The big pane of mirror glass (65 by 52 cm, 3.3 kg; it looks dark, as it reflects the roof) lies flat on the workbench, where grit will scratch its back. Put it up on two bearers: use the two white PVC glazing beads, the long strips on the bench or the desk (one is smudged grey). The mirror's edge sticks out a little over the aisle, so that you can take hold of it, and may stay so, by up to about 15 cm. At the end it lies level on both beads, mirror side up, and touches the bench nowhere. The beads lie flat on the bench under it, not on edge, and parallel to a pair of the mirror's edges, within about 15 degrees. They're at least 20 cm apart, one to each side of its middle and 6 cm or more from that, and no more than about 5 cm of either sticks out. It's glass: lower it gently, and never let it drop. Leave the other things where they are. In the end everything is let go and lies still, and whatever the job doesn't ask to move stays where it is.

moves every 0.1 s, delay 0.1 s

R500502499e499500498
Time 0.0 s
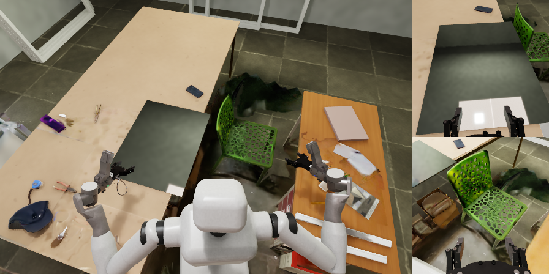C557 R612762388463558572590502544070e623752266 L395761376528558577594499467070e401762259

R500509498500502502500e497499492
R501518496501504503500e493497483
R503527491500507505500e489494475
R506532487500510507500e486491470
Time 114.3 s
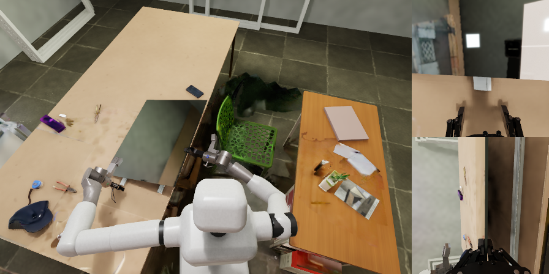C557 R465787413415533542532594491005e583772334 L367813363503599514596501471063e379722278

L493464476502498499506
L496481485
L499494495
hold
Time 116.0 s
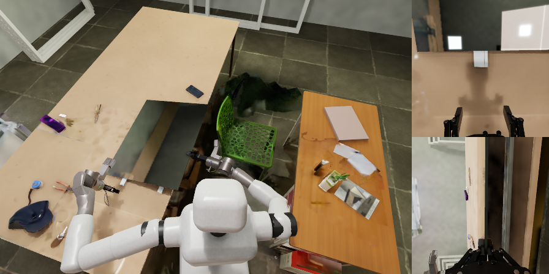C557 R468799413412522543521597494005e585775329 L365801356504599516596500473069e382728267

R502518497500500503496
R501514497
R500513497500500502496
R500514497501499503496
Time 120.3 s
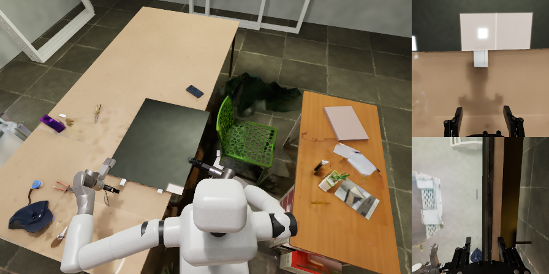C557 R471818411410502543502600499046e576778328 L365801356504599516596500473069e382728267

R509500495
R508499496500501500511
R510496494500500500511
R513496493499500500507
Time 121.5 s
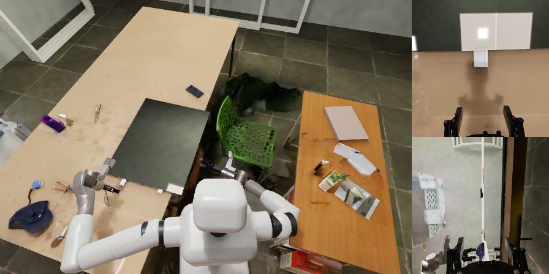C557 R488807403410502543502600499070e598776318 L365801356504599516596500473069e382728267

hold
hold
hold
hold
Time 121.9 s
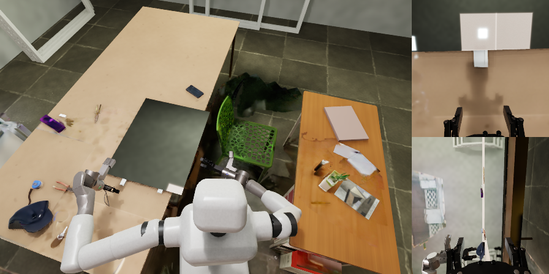C557 R489806402410502543502600499070e599775317 L365801356504599516596500473069e382728267

hold
hold
hold
hold
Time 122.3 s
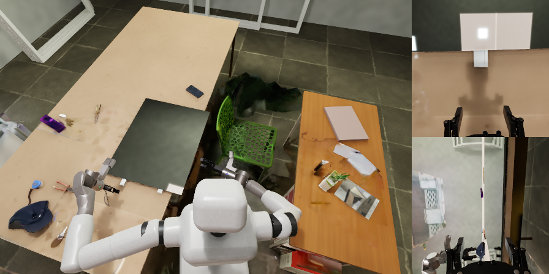C557 R489806402410502543502600499070e599775317 L365801356504599516596500473069e382728267

hold
hold
hold
hold
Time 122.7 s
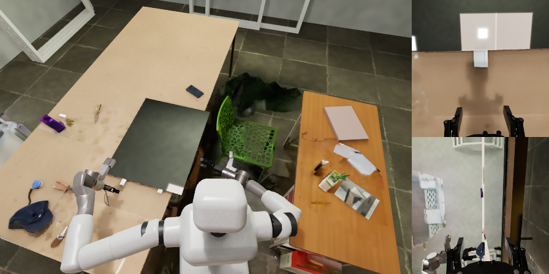C557 R489806402410502543502600499070e599775317 L365801356504599516596500473069e382728267

done
